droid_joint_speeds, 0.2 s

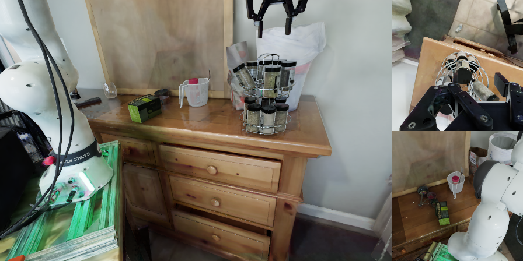R joints -6 4 -10 -96 1 101 -80, 570 -157 324, 1 1 -100, -91 42 -1, 62. Camera 206 -599 347, 26 85 -46, 94 -34 -9

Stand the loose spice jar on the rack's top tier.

[0.00, 0.00, 0.00, 0.01, 0.00, -0.01, 0.00, 0.29]
